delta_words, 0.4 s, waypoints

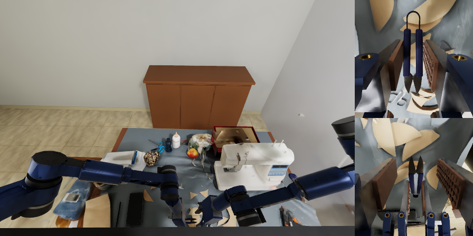R 91 827 197, -30 96 0, 1 0 -100, 44. L 22 860 197, 16 99 0, 0 0 100, 20. Base. Camera 952, -1 69 73, 100 1 0

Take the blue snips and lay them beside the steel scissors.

R left 33 down 26 tipaway 0 close 1 L tipaway 0 close 11 B500500500
